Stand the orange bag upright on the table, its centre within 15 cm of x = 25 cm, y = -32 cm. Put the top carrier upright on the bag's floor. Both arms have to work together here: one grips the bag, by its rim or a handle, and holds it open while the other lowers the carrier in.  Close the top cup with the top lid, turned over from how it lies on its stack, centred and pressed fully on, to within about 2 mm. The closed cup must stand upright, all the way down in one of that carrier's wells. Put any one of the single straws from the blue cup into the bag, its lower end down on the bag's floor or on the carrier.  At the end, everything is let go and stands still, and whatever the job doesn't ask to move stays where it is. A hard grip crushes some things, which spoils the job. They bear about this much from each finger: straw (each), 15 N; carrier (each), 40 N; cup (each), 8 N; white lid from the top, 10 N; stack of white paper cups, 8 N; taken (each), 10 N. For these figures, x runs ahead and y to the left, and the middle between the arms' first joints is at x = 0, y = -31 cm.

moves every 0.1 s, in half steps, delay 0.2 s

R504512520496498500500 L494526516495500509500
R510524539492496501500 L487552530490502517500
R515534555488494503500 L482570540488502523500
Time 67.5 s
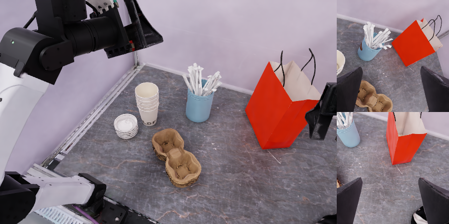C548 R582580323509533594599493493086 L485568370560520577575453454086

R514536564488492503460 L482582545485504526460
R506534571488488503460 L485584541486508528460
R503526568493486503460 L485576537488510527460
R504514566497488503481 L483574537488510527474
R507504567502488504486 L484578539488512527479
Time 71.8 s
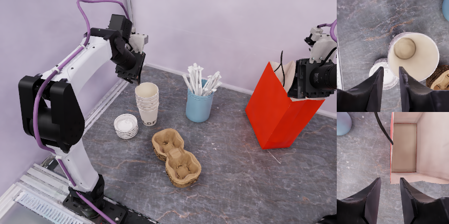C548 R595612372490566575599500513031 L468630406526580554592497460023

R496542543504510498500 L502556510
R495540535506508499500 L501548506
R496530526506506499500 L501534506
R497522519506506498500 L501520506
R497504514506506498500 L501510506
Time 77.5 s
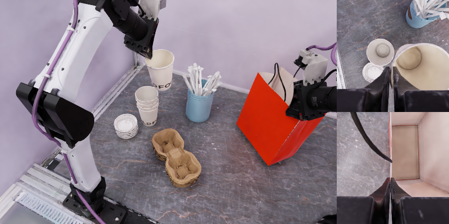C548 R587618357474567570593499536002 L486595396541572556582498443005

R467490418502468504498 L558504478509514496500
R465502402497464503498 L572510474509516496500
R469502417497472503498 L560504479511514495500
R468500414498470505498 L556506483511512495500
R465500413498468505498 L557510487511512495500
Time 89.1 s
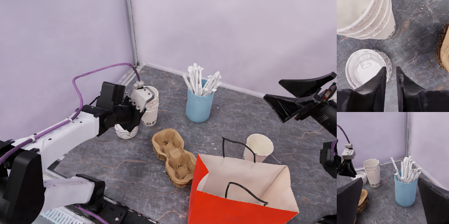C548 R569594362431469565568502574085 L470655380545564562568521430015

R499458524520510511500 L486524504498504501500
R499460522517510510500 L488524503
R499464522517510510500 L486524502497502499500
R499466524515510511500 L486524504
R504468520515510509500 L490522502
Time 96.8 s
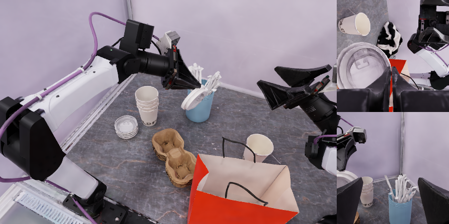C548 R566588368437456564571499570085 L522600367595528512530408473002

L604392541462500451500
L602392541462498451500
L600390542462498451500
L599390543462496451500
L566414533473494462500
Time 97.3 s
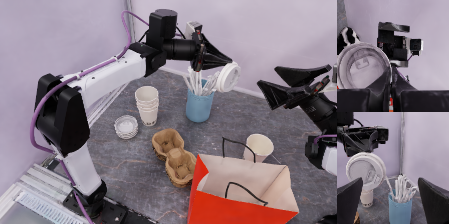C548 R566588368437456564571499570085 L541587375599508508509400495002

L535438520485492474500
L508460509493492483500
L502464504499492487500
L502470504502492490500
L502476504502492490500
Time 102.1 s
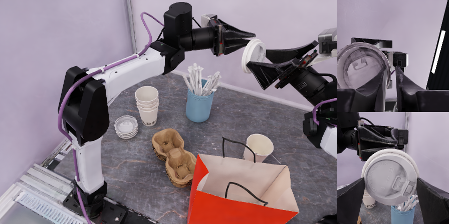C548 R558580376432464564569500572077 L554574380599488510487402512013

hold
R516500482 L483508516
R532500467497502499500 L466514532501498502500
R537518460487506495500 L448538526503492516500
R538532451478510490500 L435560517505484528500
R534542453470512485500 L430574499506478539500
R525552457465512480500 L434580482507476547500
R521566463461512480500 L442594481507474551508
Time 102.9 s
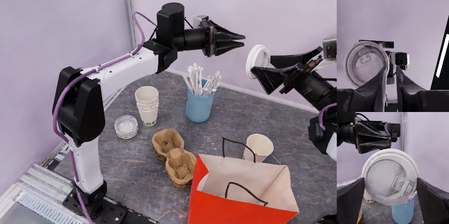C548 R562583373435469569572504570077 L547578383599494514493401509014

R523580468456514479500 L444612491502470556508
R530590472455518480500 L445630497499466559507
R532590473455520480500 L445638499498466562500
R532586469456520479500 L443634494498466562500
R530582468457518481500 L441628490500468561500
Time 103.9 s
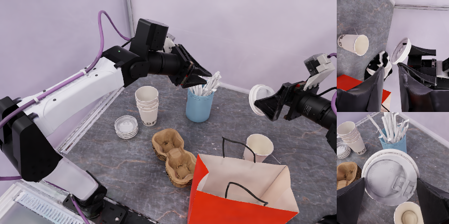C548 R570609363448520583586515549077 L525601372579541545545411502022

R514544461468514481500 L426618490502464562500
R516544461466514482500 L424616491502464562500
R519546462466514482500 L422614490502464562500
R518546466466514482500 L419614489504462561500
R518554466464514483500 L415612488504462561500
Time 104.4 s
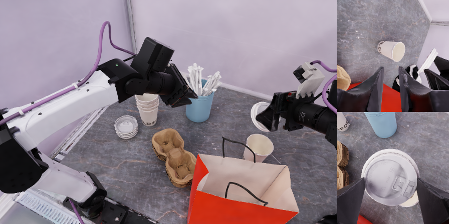C548 R574620358461544581592514536077 L515616366556559558569428507022

R517562469463514483500 L414608487506460560500
R519566468461514484500 L411604490506458560500
R519564468461514484500 L410600488509458561500
R519560468463516483500 L408600489509458561500
R518552471465514484500 L410598488509460561500
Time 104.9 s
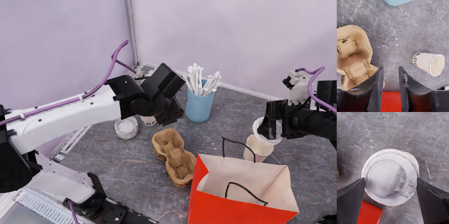C548 R577630352475565571596510525077 L505630361528569567585450516022

R514546472469514487500 L415592490507462558500
R514538477474512489500 L421580492507466551500
R509524481482510494500 L435556500506472541500
R506518484486508497500 L439548500507476536500
R503512488488508498500 L444542500508480534500
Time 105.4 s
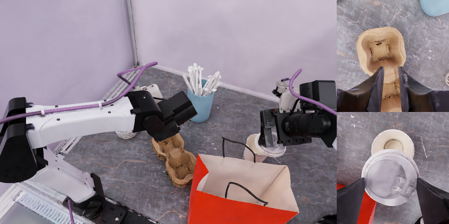C548 R581640348488580558599503517077 L496642357500570572592472528022

R501512491489508500500 L446544497506482534500
R498512490489508500500 L448542496506484534500
R498512490490508502500 L451540497505486533500
R498510490492506501500 L451536497505486533500
R499508492492506501500 L451536497505488533500
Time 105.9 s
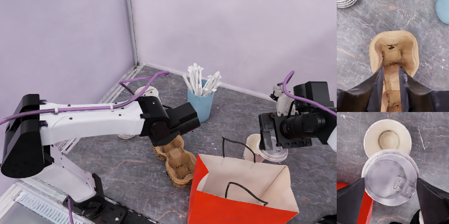C548 R582643346493585552599500514077 L493646356489568573591478535022

R499510492492506501500 L451534497505488533500
R496506495494506502500 L454530498504490529500
R496504495495504504500 L456524499505492526500
R494500496498504505500 L461518501504494524500
R494498496499504507500 L464518502504494524500
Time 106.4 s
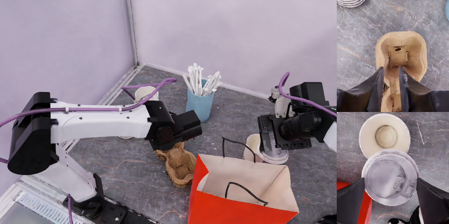C548 R583645344496587549599498512077 L491649355483567573591482538022

R495498498501504506500 L464516502504496524500
R495498498501502506500 L464516502504496524500
R495498498 L468514501502496521500
R495498498 L476508499502498514500
R495498498 L487502501501498508500
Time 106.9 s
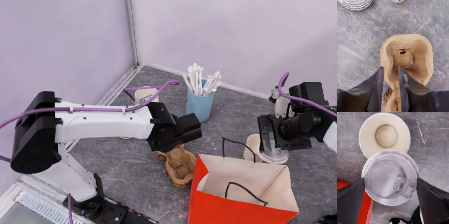C548 R583645344496587549599499510077 L488650356478565573591487540022

R497498497 L496500500
hold
hold
L504500500
L504498500
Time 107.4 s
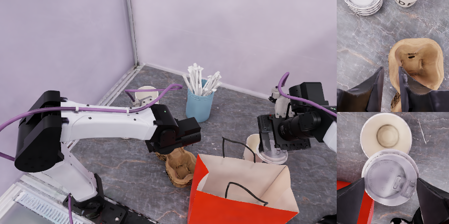C548 R582645344495587549600500510077 L486651355473563573591492540022

L504500500
L504500500
L504500500
L504500500
L504498500
L504498500
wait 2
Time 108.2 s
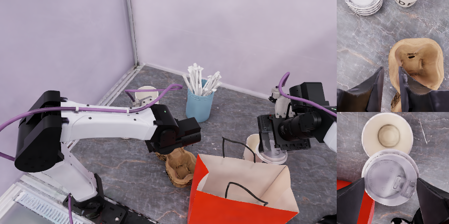C548 R582645344495587549599500510077 L486651355473563573591492541022

hold
R496506526 L502504504
R490510552 L501510506
R487518571502500499500 L499514509
R483526583 L497520508
R484534565 L491524508
R487532556 L486528508
R493524544508502499500 L486528508498502501500
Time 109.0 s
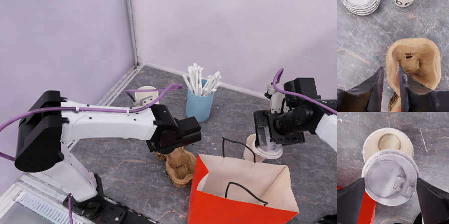C548 R581647350494588548599501511077 L487651356474563574591491540022

R494520537508502499500 L489526509
R495524530506502499500 L489532509
R497532523 L491532508
R496538517 L492538508
R496540517 L492540508
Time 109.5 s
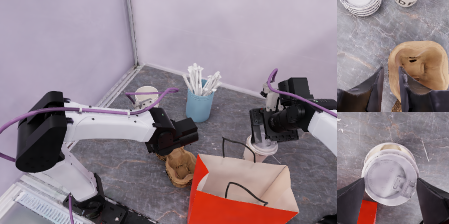C548 R580650355494587550599501511077 L485656358474562573591492540022

R496534517 L496532506
R496528517 L495522504
R497528512 L496514502
R498528510 L494512501
R498528505 L491512499
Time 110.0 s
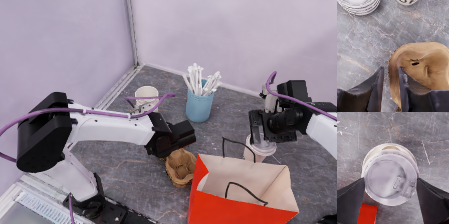C548 R580652356494586551599501511077 L485660359475562574592491539022

R500524500 L491512499
R501526493493502499500 L493512499497500503478
R502524490490502498500 L497508497496500502478
R503524488490502498500 L499504498498500501486
R503524488490500498500 L498504496498500501495
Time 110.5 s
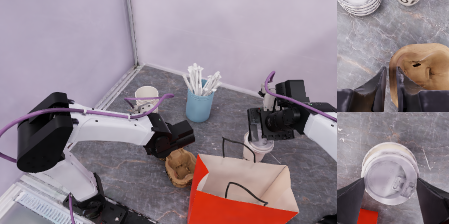C548 R579652359493584554599501510077 L484661359474562574592491539010

R503524488490500498500 L498504496498500501495
R503524486490500498500 L499504498498500501495
R503520486490500498500 L499496498
R503518486490500498500 L499488498
R503518486490500498500 L499480498
R503518486490500498500 L501470497
R503518486490500498500 L502460499
R503518486490500498500 L503452501
R503518486490500498500 L503446503
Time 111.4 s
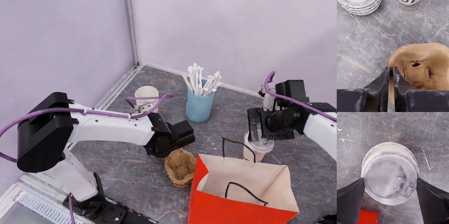C548 R579652359494584554599501510077 L484661359474563573592492539006

R503518486490500498500 L503446503
R503518486490500498500 L503448503
R503518486490500498500 L503450503505500496495
R503518486490500498500 L503450503504500494495
R503518486490500498500 L504450505504500494495
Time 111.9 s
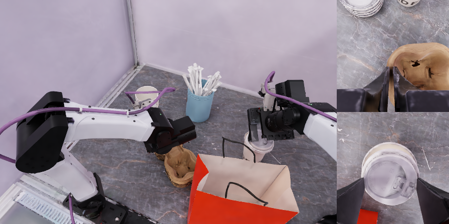C548 R579652359494584554599501510077 L484657359473564572592494539006

R503518486490500498500 L506448504504500494495
R503518486490500498500 L506452504506500493495
R503518486490500498500 L504460505504500494495
R503518486490500498500 L502466504505500496495
R503518486490500498500 L504468505506500493495
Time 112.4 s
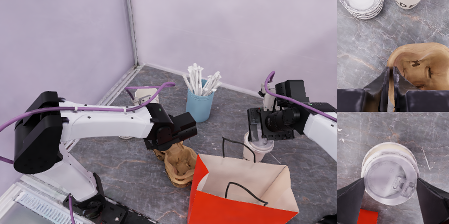C548 R579652359494584554599501510077 L484654359473564572592494539006

R503518486490500498500 L506468504506500493495
R503518486490500498500 L507468506506500493495
R503518486490500498500 L507472506506500493495
R503518486490500498500 L503482503
R503518486490500498500 L499492503
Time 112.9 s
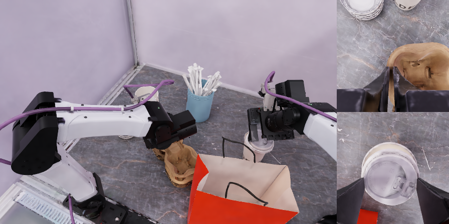C548 R579652359494584554599501510077 L484651359474564573592492539006

R503518486490500498500
R503518486490500498500
R503518486490500498500
R503518486490500498500
R503518486490500498500
R503524486490500498500
R503530486490500498500
R503530486490500498500
R503530486490500498500
R502530484490500498500
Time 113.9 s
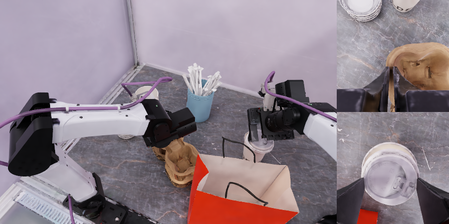C548 R579652359494584554599501510077 L484650359475564573592491539006

R502530484488500498500
R503524481488500498500
R502518480487500499500
R502518480487500499500
R502518480487500499500
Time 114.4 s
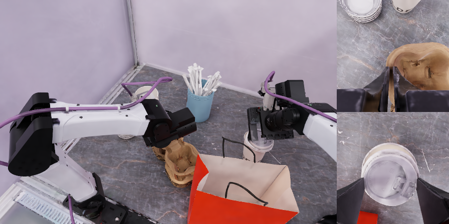C548 R579652360494583555599501510077 L484649359475563573592491539006

R502518480487500499500
R502518480487500499500
R502518480487500499500
R502518480487500499500
R502518480487500499500
R502518480487500499500
R502518480487500499500
R502518480487500499500
R502518480487500499500
R502518480487500499500
R502518480487500499500
R502524480487500499500
R502528480487500499500
R502532480487500499500
R502536480487500499500
R502536480487500499500
R502536480486500497500
R503536477486500497500
R503536477486500497500
R503532477486500497500
R503528477486500497500
R502524475484500498500
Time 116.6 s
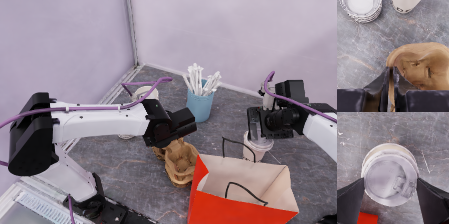C548 R579652360494583556599501510077 L484649359475563573592491539006

R504518474484500498500
R504518474484500498500
R502518475484500498500
R504520474484500498500
R504520474486500497500
R504520474486500497500
R504520474486500497500
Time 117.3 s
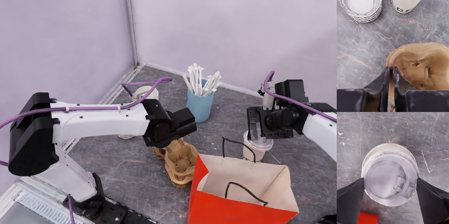C548 R579652360494583556599501510077 L484649359475563573592491539006

R504518474486500497500
R504518474486500497500
R504518474486500497500
R502518475486500497500
R504518474486500497500
R502518475487500499500
R503518477487500499500
R503514477488500498500
R503508477491500499500
R503502477493500499500
R503498477496500500500
R504492474497500499500
R504486474502500499500
R505482470
R505476470506500499500
R504474472507500501500
R504474474507500501500
R502470480509500501500
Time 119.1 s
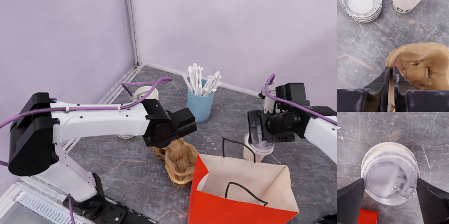C548 R580653357494584554599500510077 L484649359475563573592491539006

R501468487510500502500
R501468491510500502500
R502468495509500501500
R500468496509500501500
R502468495509500501500
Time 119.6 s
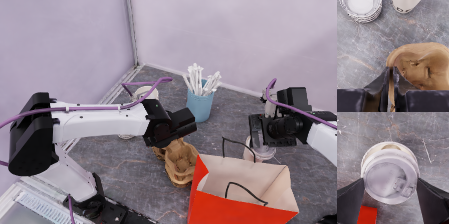C548 R580653354495584554600500510077 L484649359475563573592491539006

R501468497507500501500
R501470502507500501500
R501472508510500502500
R500476511509500501500
R500482511507500501500
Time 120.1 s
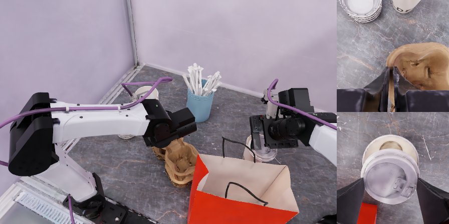C548 R580652352495584554600500510077 L484649359475563573592491539006

R498488512
R500492511
R498492512
R499494509
R499498507
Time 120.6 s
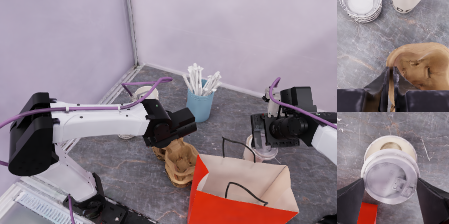C548 R580650352495583556600500510077 L484649359475563573592491539006

R500502504
R500502504
R500502504
R499502503
hold
R499504503
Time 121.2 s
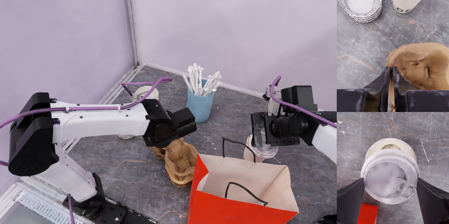C548 R580649353495582557600500510077 L484649359475563573592491539006

R500504500
R500504500
R500504500
R500504500
R501510491487500499500
R502516484473500498500
R500516485466500497500
R502522480460500498500
R501522482464500498500
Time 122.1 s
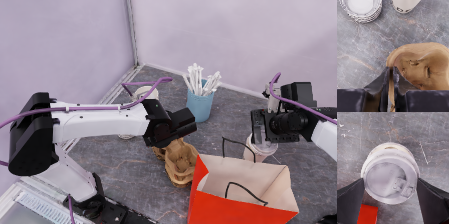C548 R580648355495583556600500510077 L484649359475563573592491539006

R502518484469500498500
R501514487475500498500
R501514482480500498500
R502514484482500499500
R502518484484500498500
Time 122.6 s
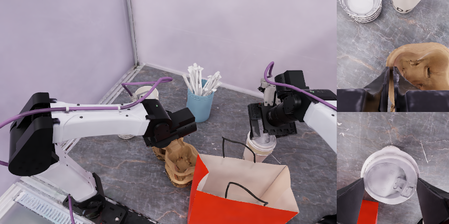C548 R580648358495588547600500510077 L484649359475563573592491539006

R501518491487500499500
R502522488487500499500
R501526482486500497500
R502522480487500499500
R502518480488500498500
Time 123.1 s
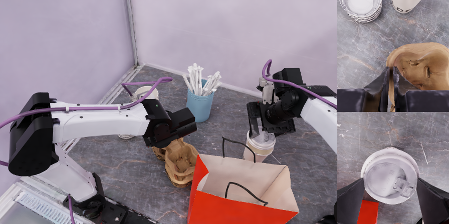C548 R580649360495590544600501510077 L484649359475563573592491539006

R502516480488500498500
R502516480488500498500
R502516480488500498500
R502516480488500498500
R500514480488500498500
R500512485491500499500
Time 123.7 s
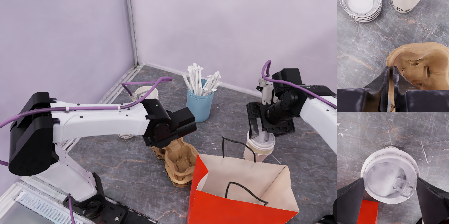C548 R580650359495590543600501510077 L484649359475563573592491539006

R501506491
R500502496
hold
hold
hold
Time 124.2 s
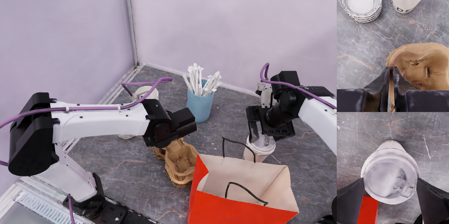C548 R580652357495592538600501510077 L484649359475563573592491539006

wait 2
R500498504
R499500507
R499498507
R499498509
R499500507
R501502506
R500506504
R500508504
R500510504502500499500
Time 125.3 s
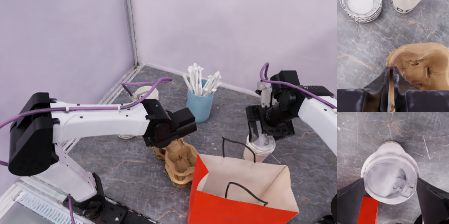C548 R580652357495592539600501510077 L484649359475563573592491539006

R501512506
R500516504
R500520504
R500524500
R499524498
R500520500
R498512501
R499506503
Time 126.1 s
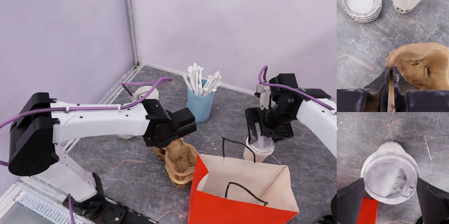C548 R580655357495592538600501510077 L484649359475563573592491539006

R499506503
R501506502
R500506500
R499504503
R501502502
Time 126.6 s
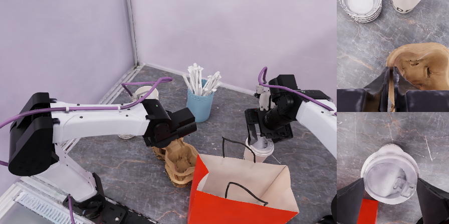C548 R580655357495592538600501510077 L484649359475563573592491539006

R499498503
hold
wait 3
R500498500500500500509
R500500500500500500509
R500500500500500500507
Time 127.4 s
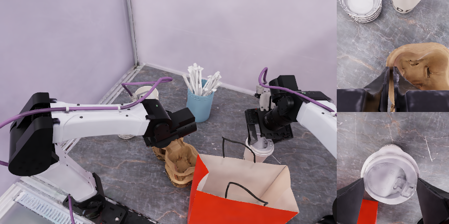C548 R580655357495592539600501510078 L484649359475563573592491539006

hold
hold
hold
R501474497 L512484512498504501495
R501448497 L522468527499508503495
R504422483503490501500 L542464538500510500495
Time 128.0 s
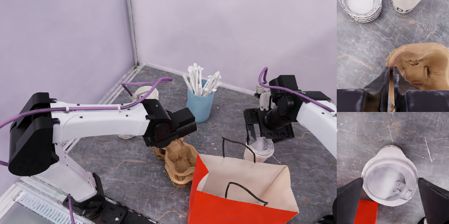C548 R580655357495592540600501510085 L484649359475563573592491539006

R508408468507482501500 L554472540498514501495
R511414450505476502500 L561484535498516501495
R514400435510468504500 L569492534497518499495
R517390432516464506500 L577494533498520496495
R520392429516462506500 L581494533499520494495
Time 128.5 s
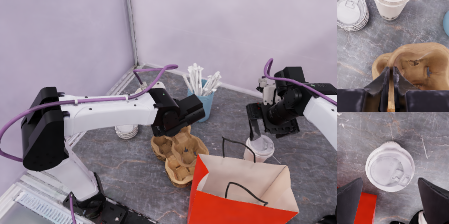C548 R580646356493591541599500516085 L491644366477562575594493534006

R513424443511470506500 L564496523499516494495
R504438438509468505500 L568500521499518492495
R500442433509464507500 L574502521499522492495
R501436426511462506500 L586502522499524492495
R500422418518460507500 L596508522501526491495
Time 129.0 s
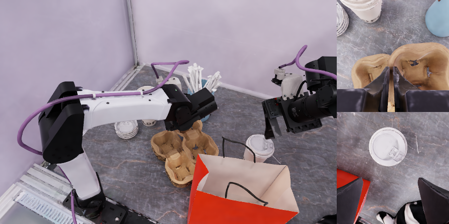C548 R583630348484586549595500531085 L502644371484562576597494526006

R495420411522458506500 L603510517501528491495
R489432413520458507500 L598510515500528489495
R482440412520458507465 L601512513502528488495
R480446411520458507465 L603514513503528486495
R477456416518460507474 L598514511503526486495
